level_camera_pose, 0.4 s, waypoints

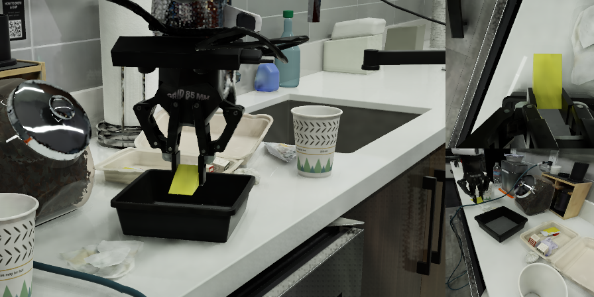R -42 257 885, -1 100 1, -99 -1 17, 29. Camera 366, 0 25 97, 100 0 0
R490564471499600501401499517029

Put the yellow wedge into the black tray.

R483570495499600501402499520000
